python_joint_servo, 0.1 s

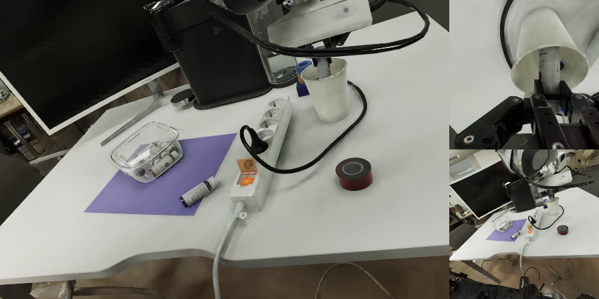R joints -55 43 24 -103 9 164 -49, 636 -388 132, 46 2 -89, 0 100 2, 22. Camera 35 -421 374, 76 39 -52, 21 -90 -38
arm.servo_j([-0.967, 0.754, 0.419, -1.797, 0.161, 2.862, -0.848])
arm.gripper.move(0.022)

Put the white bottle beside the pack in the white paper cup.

arm.servo_j([-0.947, 0.780, 0.399, -1.781, 0.148, 2.879, -0.847])
arm.gripper.move(0.000)
